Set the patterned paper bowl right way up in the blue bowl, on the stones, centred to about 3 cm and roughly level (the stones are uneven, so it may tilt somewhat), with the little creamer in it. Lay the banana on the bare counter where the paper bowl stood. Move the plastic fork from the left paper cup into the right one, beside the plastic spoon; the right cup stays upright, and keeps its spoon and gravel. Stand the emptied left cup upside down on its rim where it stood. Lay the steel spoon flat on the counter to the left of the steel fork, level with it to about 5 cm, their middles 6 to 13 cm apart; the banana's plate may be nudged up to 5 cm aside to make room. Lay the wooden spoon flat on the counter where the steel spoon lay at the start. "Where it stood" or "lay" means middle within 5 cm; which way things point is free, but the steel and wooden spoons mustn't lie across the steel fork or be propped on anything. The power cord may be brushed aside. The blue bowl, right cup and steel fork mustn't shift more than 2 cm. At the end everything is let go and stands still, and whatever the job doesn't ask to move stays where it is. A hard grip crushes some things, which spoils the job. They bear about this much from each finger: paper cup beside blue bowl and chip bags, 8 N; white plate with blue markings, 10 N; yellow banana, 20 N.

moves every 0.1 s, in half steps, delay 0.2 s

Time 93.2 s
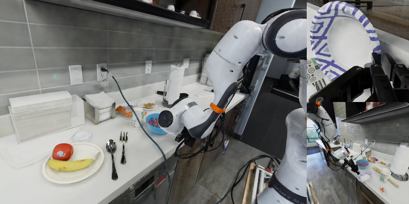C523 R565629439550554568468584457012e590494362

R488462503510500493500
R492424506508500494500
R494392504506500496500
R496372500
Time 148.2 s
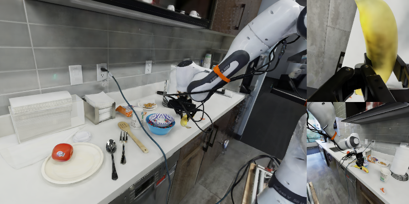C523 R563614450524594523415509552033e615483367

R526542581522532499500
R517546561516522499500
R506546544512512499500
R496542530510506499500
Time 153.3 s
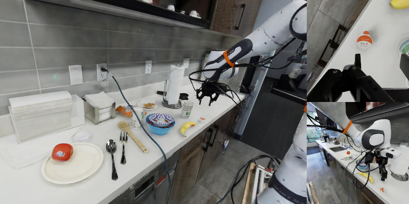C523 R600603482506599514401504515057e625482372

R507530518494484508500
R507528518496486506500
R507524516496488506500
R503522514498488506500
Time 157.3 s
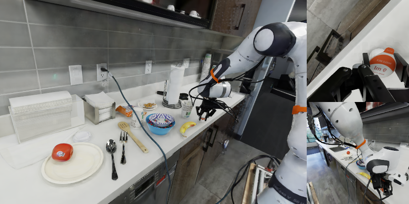C523 R604632489500600510400500501038e617495392

R500502498502500500463
R500502496
R500502496
R502502494
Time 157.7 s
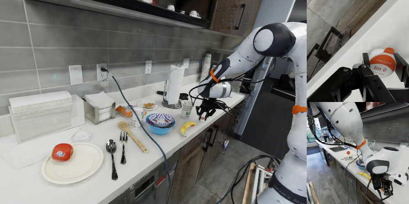C523 R604632489500599511400500501038e617495392

R502502494
R501472490
R501442488
R501414484
R503390480
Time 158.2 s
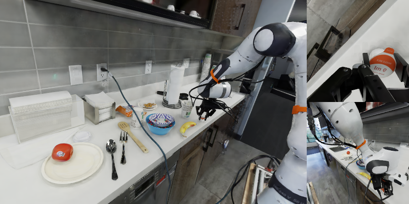C523 R604632489500599511400500501038e618494391

R505406478
R507432478
R507462478496502496490
R507482482496502494490
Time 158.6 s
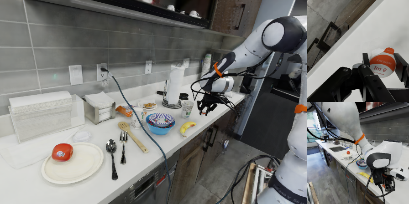C523 R603620489498599512400498499038e620490386

R505490488496504496490
R502492494
R502494500
R502496504
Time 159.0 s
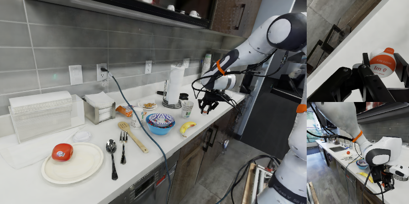C523 R604618487500599510400500501038e621488383

R502498504
R500498504
hold
hold
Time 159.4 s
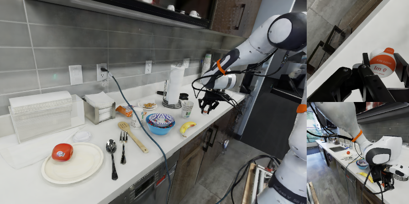C523 R604617487500599510400500501038e621488383

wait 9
R478476491
R457448482
R435422471
R424404464
R422398460
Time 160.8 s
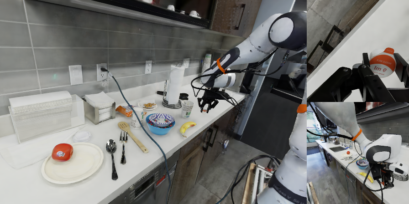C523 R600613486501600510400501501038e621486380

R426402458
R426418456
R424436456
R438456465
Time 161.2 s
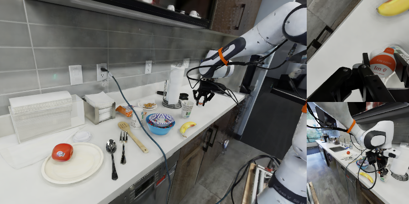C523 R588599481500599510400500501038e623483373

R432474464
R428486464
R434494466
R428506464
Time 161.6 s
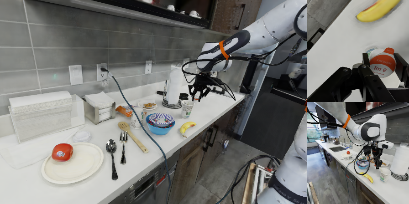C523 R578593475500599510400500501038e624481368

R424514464
R434516468
R428526468
R424534468
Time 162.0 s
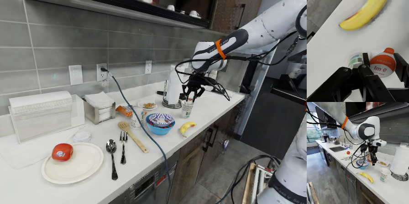C523 R567593470500599510400500501038e622481368

R431534474
R425538476
R419538478
R425534484
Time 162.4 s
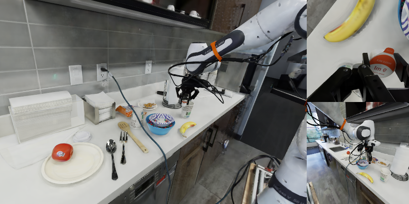C523 R557596463501600509400501501038e619482368

R419536482
R415538481
R423536484
R417538482
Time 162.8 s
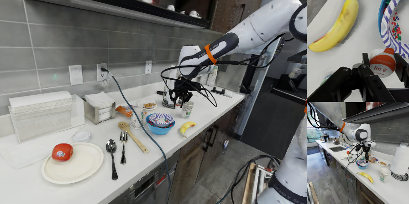C523 R548600459501600509400501501038e615483369

R413540479
R423536484
R423548482
R427562482
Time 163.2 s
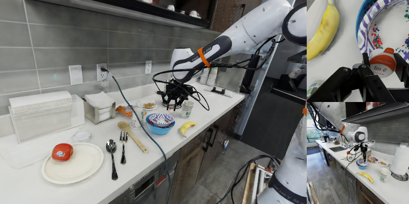C523 R536604454501600509400501501038e610486371

R447582489
R466596496
R482588503
R490574505
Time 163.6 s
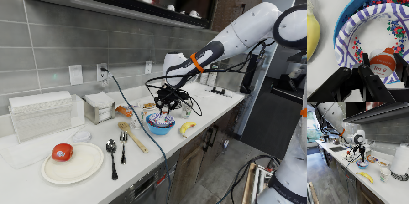C523 R530612451501600509400501501038e605488373

R492546506
R492526506
R494512506
R494508506
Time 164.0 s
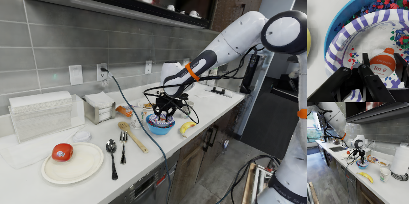C523 R530620451502600509400502501038e601491376

R494508506504500502514
R494508506504500502513
R496508504502500502513
R496508500502500502506
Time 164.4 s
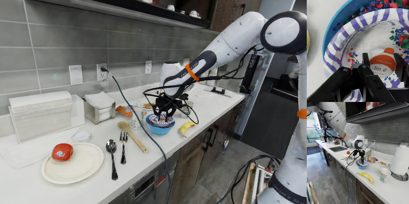C523 R529620451501599510400501501044e601492376

R498508498
R500506498
R502502496
R502500496
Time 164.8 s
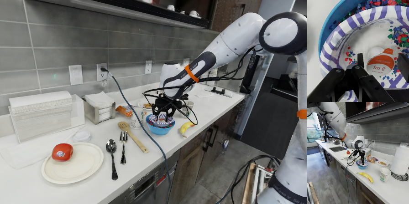C523 R528621452500599511400500501050e600492376

R502498496
R502496498
R502496498
R502452496
R504408494
R521372483
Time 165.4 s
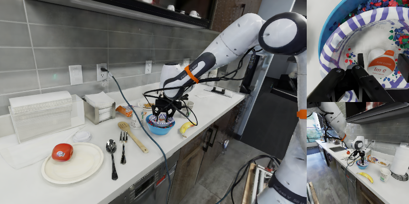C523 R528621452500599511400500501050e602491375

R540352470
R558350457
R573358446
R563402451
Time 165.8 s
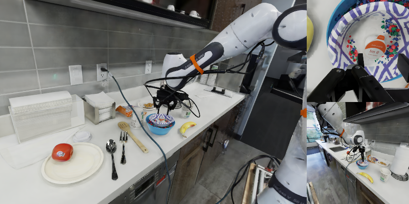C523 R530603451499599512400499501050e609486370

R546444462
R529480476
R519500485496498496500
R513504491496498496500
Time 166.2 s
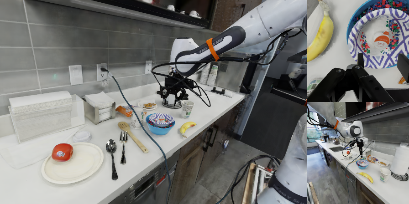C523 R536591446499599512400499501050e618481362

R506500496
R502496500
R500494502
R498494502
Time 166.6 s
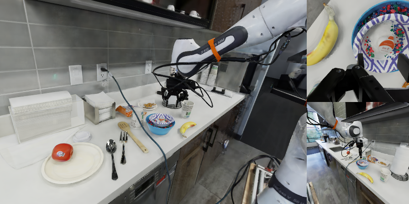C523 R538592444500599511400500502050e619480362

R498492504
R498494504
R498494504
hold
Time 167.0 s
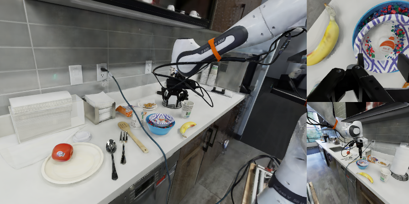C523 R538591444500599511400500501050e619480362

hold
hold
hold
hold
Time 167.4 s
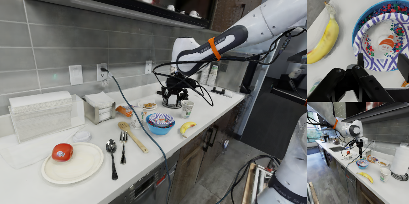C523 R538591445500599511400500500050e619480362

hold
hold
hold
hold
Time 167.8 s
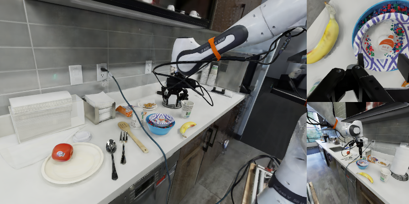C523 R538591445500599511400500500050e619480362

hold
hold
hold
hold
